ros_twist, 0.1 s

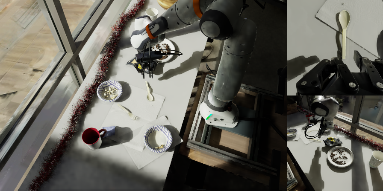R 418 -40 71, -23 36 -91, 84 54 0, 33. Camera 163 713 1179, 17 -48 -86, -94 -35 1

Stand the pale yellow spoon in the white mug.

twist: {linear: {x: -0.018, y: 0.033, z: -0.072}, angular: {x: 0.00, y: 0.01, z: -0.11}}
gripper: {position: 0.033}
